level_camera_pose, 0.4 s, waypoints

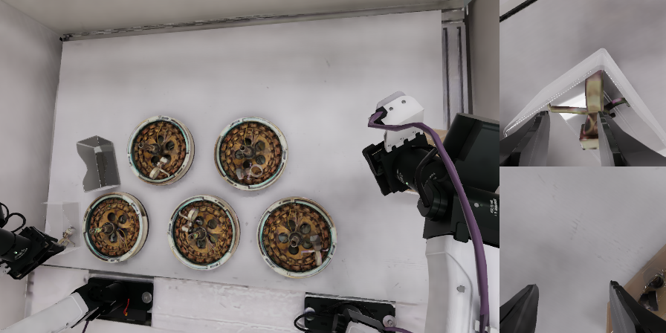R 154 554 58, -29 83 47, 86 1 51, 45. L -669 635 -154, -18 88 -44, -87 7 49, 30. Camera 698, -19 98 9, 98 19 0
R538638264471583547586501551045 L333659211482588456413507549030

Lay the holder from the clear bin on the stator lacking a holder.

R538638264471583547586501551046 L330665212480590461412501548029
